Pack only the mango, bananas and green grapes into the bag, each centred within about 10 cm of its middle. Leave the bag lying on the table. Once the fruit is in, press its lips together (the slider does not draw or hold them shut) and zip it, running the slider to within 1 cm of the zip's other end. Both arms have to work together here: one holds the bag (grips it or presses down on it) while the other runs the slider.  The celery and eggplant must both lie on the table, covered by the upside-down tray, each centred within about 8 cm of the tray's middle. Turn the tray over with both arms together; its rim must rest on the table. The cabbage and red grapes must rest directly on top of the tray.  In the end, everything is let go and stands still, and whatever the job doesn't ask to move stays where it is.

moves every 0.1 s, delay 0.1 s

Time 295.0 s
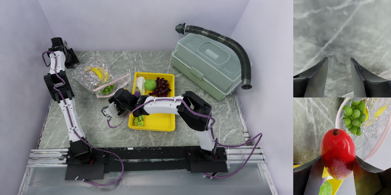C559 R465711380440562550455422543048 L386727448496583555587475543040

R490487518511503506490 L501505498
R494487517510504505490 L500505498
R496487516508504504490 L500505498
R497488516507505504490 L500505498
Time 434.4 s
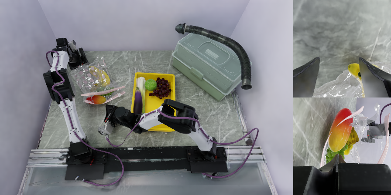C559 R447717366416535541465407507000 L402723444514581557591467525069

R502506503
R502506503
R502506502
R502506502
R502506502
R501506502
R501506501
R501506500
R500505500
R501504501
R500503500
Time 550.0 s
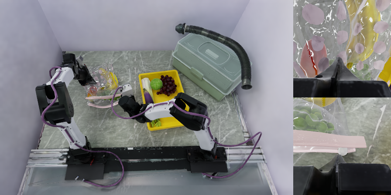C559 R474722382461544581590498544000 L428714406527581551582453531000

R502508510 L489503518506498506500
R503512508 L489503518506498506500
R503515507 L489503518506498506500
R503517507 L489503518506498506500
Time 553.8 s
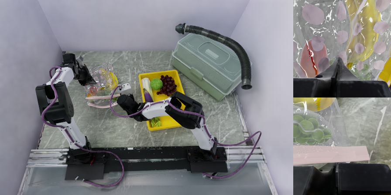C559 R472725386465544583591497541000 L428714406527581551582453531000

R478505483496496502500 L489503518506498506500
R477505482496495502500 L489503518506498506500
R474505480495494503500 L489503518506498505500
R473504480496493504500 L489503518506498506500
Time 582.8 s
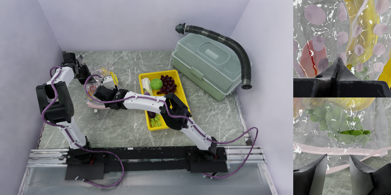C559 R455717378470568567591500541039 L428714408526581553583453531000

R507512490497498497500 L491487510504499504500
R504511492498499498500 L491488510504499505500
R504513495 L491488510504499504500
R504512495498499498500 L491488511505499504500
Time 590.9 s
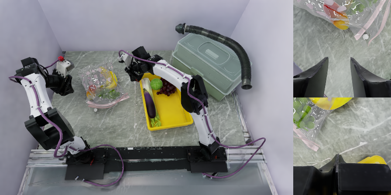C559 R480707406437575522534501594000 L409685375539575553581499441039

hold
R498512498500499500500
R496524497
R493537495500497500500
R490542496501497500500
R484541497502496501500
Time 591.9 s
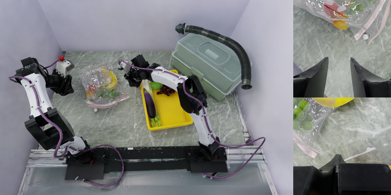C559 R477718404435573522532500595000 L410685375539575553581499442039

R460525488
R459518492500503500500
R456514492500503501500
R456517489500503501500
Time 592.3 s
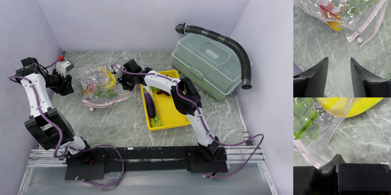C559 R467721400435572523533500594000 L409685375539575553581499442039

R456519487
R458522486499502500500
R459524486498503500500
R461526485498503499500
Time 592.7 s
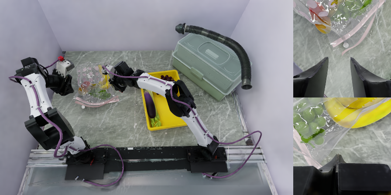C559 R454719397432569526535499594000 L409685375539575553581499442039

R461527484497503498500
R463529483497502497500
R467531482496502496500
R480532485496502495500
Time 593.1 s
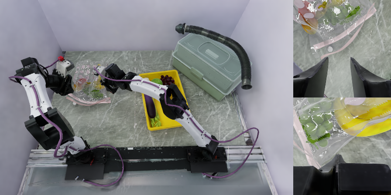C559 R444718395430566529537499593000 L409685375539575553581499442039

R491534488496501494500
R509525490495501492500
R520514490495500491500
R534501489494500490500
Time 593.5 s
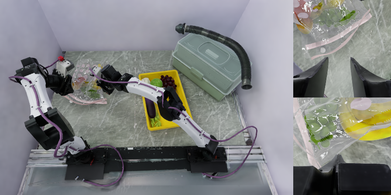C559 R440718394430565530538499592000 L409685375539575553581499442039

R547487489494500489500
R548473488495498490540
R545463491498496492540
R542466489498494492533
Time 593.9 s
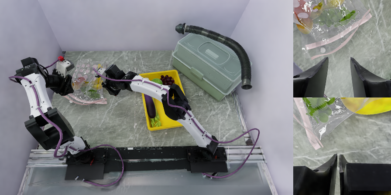C559 R453713391437573526539501592037 L409685375539575553581499442039

R543480481497491489500
R544492476495490487500
R547498473495489485500
R535501480496491488500
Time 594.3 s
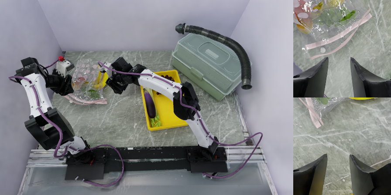C559 R463704387441577523535499594039 L409685375539575553581499442039

R535496481496491489500
R536493480496491489500
R544492477495490487500
R535494481496491490500
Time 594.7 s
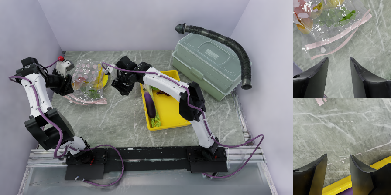C559 R474701382447583517529499596039 L409685375539575553581499442039

R536492480496491490500
R538494479496491489500
R544495475495490486500
R535497480495491489500
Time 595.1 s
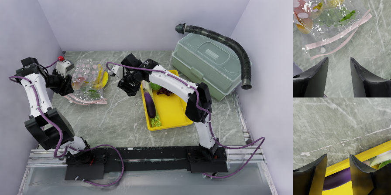C559 R484696378452587513523498597039 L409685375539575553581499442039

R537497479495491489500
R540498477494491488500
R546499473493490486500
R536499478494491488500
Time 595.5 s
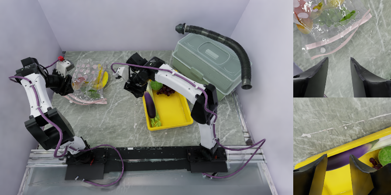C559 R492693374457590510518498598039 L409685375539575553581499442039

R537502476495491488500
R539507474495490487500
R546511470495489484500
R536508477496491487500
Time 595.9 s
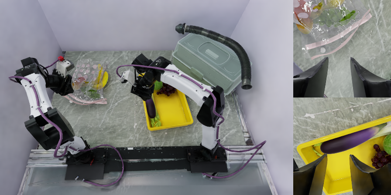C559 R503691367466594504511499599039 L409685375539575553581499442039

R536510478498491487500
R537515476498490486500
R543521471498489484500
R532515478498491487500
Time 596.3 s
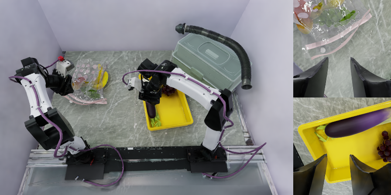C559 R514693361474597502505499600039 L409685375539575553581499442039

R530514477499490487500
R531515476499489487500
R538521470498488484500
R529516477498490487500
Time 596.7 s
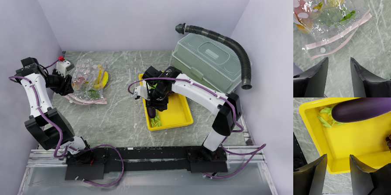C559 R523697355482598501498499600039 L409685375539575553581499442039

R527513480499490488500
R526514481499491488500
R529516479498491487500
R526513481498491488500
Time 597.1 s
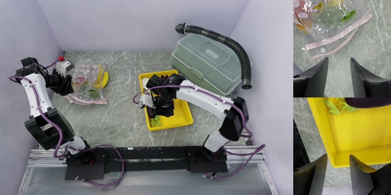C559 R531700349489599501492498600039 L409685375539575553581499442039

R521510485498492490500
R517509489498493491500
R515509489498494491500
R514508490498494491500
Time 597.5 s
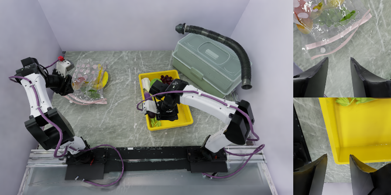C559 R534701346492600501489498599039 L409685375539575553581499442039

R514508489497494491500
R514508490497494491500
R515508490497494491500
R515508489497494490500
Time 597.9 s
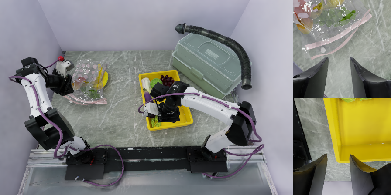C559 R536702345494600501487498599039 L409685375539575553581499442039

R513507490497495491500
R511506492497495492500
R510505494497496492500
R509505494497496492500
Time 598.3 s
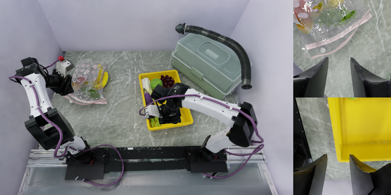C559 R538703344495600501486498599039 L409685375539575553581499442039

R509504495497496492500
R508504495497496493500
R508504495497497493500
R506504496497498494500
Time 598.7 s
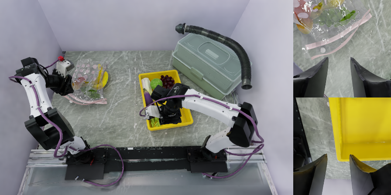C559 R538703343497600501484498599039 L409685375539575553581499442039

R504504497498499495500
R502503499498499497500
hold
hold
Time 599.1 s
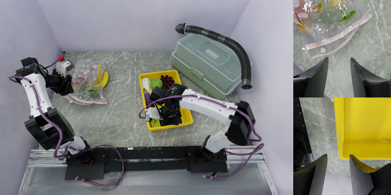C559 R540704342502600499482502598039 L409685375539575553581499442039

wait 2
R500510501
R502521502500499501500
R503532502
R502535504501498502500
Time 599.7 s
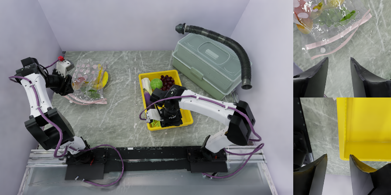C559 R541707341504600497481504598039 L409685375539575553581499442039

R497526507503499504500
R493522509503500505500
R492519509503501505500
R494519507503501504500
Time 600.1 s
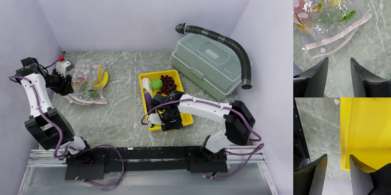C559 R542716341504600497479503598039 L409685375539575553581499442039

R496516506502501503500
R496514505502501503500
R495512506502501503500
R496512505
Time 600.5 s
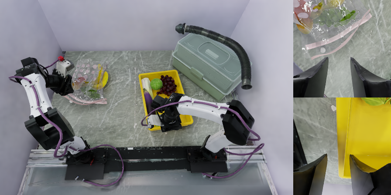C559 R542720342503600498479503598039 L409685375539575553581499442039

R497513504
R497512504
R497510504
R497507504
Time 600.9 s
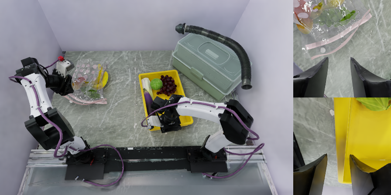C559 R542723342503600498479503598039 L409685375539575553581499442039

R497504504
R498503504501501502460
R499503503501501501460
R499503503501501501474
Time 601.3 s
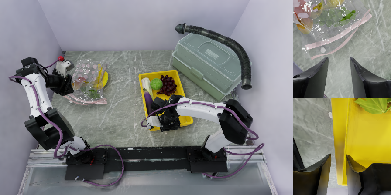C559 R542723342503600499479502598020 L409685375539575553581499442039

R499503501500501501487
R500503501500501501487
R499503501500501501487
R500502501
R499502501
R500502501
R499502501
R499502501
R500502501
R499503501
R499503501
R500502501
R500502501
R500503501
R499503501
R490503497500506501490
R481503493500511501490
R468502488500518501490
R455502483499523502490
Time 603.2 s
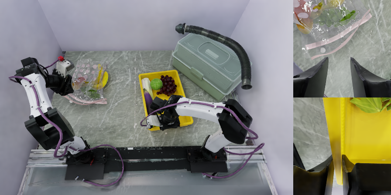C559 R540723342505600501483500599014 L409685375539575553581499442039

R458502484499522504490
R454502482498525505490
R451502481498528506490
R456502483497525506490
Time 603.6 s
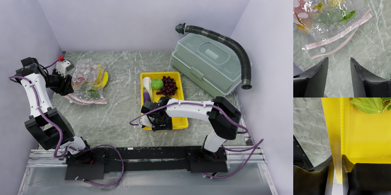C559 R531723339508600503499497600014 L409685375539575553581499442039

R452502483497527507490
R500500500500500500490
R500500500
R508500501500495500490
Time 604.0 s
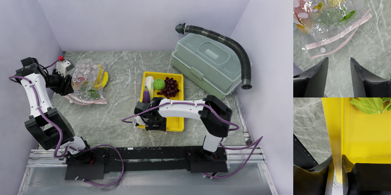C559 R528723338508600503506496600013 L409685375539575553581499442039

R505500499499496500490
R503500499
R503500499
R499497499497499504522
R495493498496501507522
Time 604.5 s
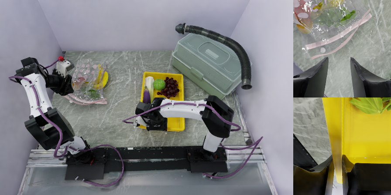C559 R528723339508600503505496600014 L409685375539575553581499442039

R486492496496506508521
R476489494497511508500
R464488491499517507500
R454487491500522506500
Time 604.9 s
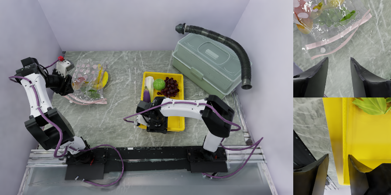C559 R526723338505600499510501599035 L409685375539575553581499442039

R450490489500525504500
R452492486500527502500
R455492487500530501500
R454491488500531502500
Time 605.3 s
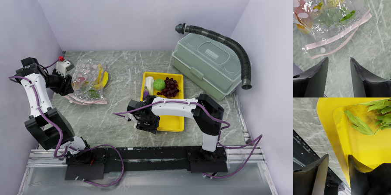C559 R513723336503600500530499595035 L409685375539575553581499442039

R453491490499532502500
R453491491499533502500
R454492493499533502500
R455492494499533502500
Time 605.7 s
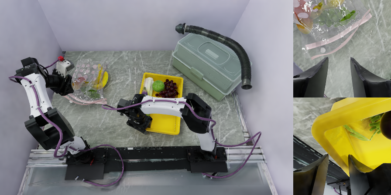C559 R501723336503600500555498584035 L409685375539575553581499442039

R458492495499533502500
R459492497499532502500
R462492499499532502500
R464492501498533502500
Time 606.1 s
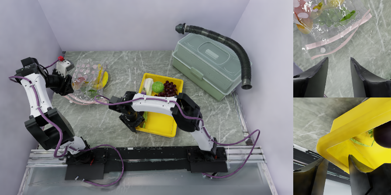C559 R492723338502600501572498569036 L409685375539575553581499442039

R470493504498534501500
R474495507498535500500
R479496509497536499500
R484497511497536499500
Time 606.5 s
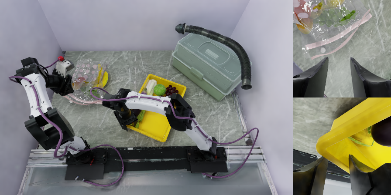C559 R482722340499600501586500551037 L409685375539575553581499442039

R490498509497530498500
R494499508498527498500
R495500507498524498500
R495500507498523498500
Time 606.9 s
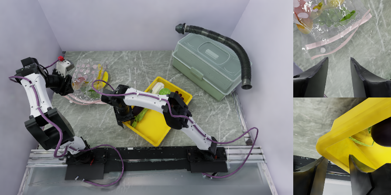C559 R479722343498600500595502531037 L409685375539575553581499442039

R495501508498522498500
R496501506499519498500
R496502506499518497500
R496503507499518497500
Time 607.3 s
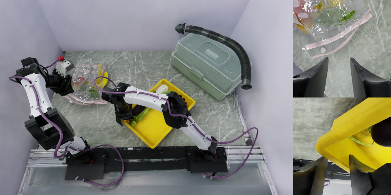C559 R477722344498600499598502520038 L409685375539575553581499442039

R496503507499518497500
R498503506499515498500
R499503504499513498500
R499503503499511498500
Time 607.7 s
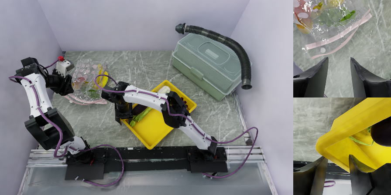C559 R476722346498600499599502513038 L409685375539575553581499442039

R499503503500511498500
R499503503500511498500
R500503502500510498500
R500503502500508498500
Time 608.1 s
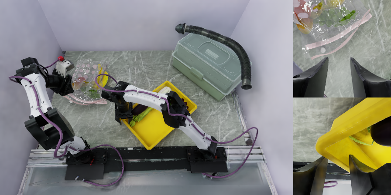C559 R476722346498600499599502510038 L409685375539575553581499442039

R500503501500506498500
R500503501500505498500
R500503501500505498500
R500503501500505498500
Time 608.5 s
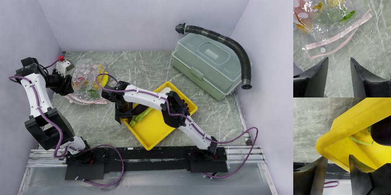C559 R476722346499600499600501508038 L409685375539575553581499442039

R501503500500504498500
R501503500500503499500
R501504500
R501503500
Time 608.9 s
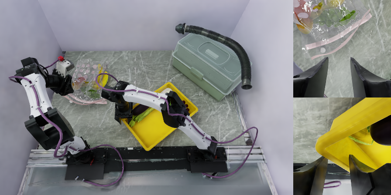C559 R476722346499600498600501505038 L409685375539575553581499442039

R501503500
R502503499500497499506
R502503498501492499506
R503503497502484500505
R503499496504476501500
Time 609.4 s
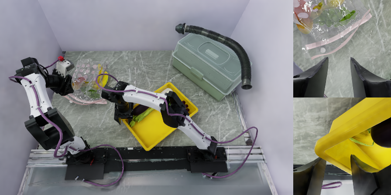C559 R476724346500600498600500504043 L409685375539575553581499442039

R504497495506470502500
R505496495506466502500
R506494493507463502500
R505489494508462503500
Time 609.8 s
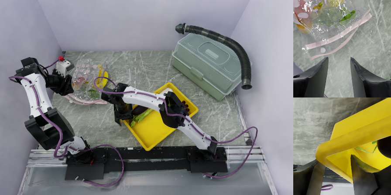C559 R477726345500600499597500524044 L409685375539575553581499442039

R503486494508462504500
R501481495508461506500
R498476495509464508500
R496473494509466510500
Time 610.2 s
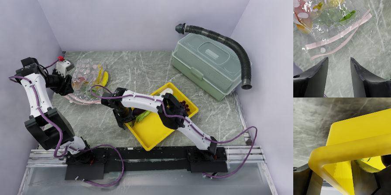C559 R481730343504600500588496548044 L409685375539575553581499442039

R497472492511474512500
R496473491512480514500
R496475492512485514500
R491474495511488514500
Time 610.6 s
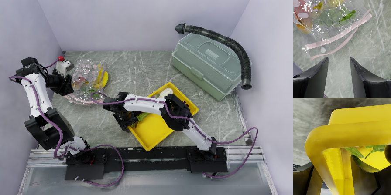C559 R485730340502600505580496559044 L409685375539575553581499442039

R488476498511489514500
R489478497510490513500
R492479495510490513500
R492478494510491513500
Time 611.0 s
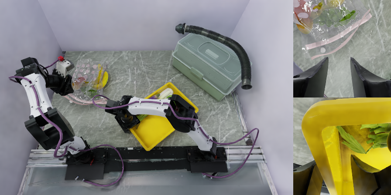C559 R486730339497600509579496561044 L409685375539575553581499442039

R489476496509491513500
R486475499508492512500
R485476501507492511500
R488477501506492509460
